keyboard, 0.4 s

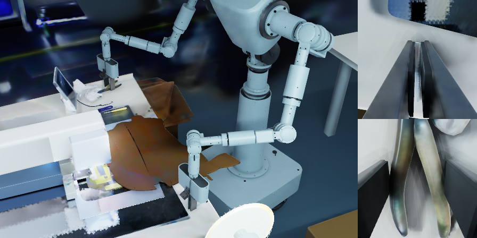R -397 1350 2178, -1 100 0, -68 -1 73, 48. L 55 1355 1256, -1 100 -1, -58 0 81, 4. Base. Head -15 53. Camera 1367, 0 59 81, 100 0 0

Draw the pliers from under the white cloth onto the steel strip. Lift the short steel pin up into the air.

R> d9 r17 i6 e1 l7 x45 L> a1 r9 w8 i1 x4
